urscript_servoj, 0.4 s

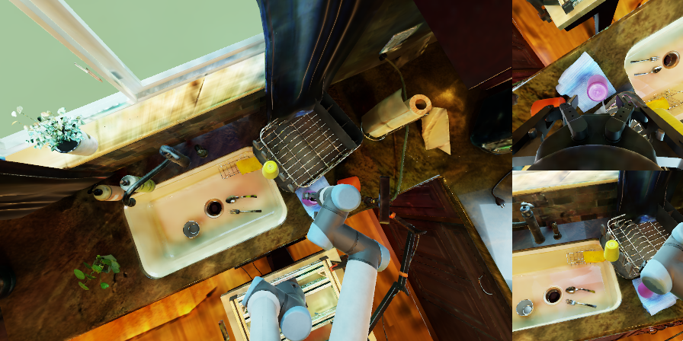R joints -233 -91 117 -116 -90 -203, 375 -276 136, 1 0 -100, 50 87 1, 78. Camera 462 -41 1032, 13 -5 -99, -40 -92 0
servoj([-4.0714, -1.5848, 2.0468, -2.0331, -1.5649, -3.5467])
rq_move(22)

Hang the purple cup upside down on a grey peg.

servoj([-4.0636, -1.5071, 2.1225, -2.1830, -1.5770, -3.5389])
